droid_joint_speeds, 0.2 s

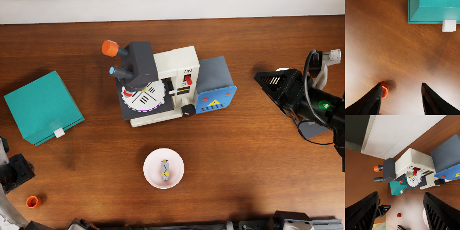R joints -7 61 71 -45 -46 41, 292 -162 368, 65 66 -39, 2 -52 -85, 57. L joints 54 74 51 -54 11 21, 179 428 122, 29 4 -95, 49 -87 11, 49. Camera 24 44 888, 37 -3 -93, -4 -100 1

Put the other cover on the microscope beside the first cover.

[0.00, 0.00, 0.00, 0.00, 0.00, 0.00, 0.37, 0.22, -0.02, -0.18, 0.04, -0.10, 0.25, 0.46]
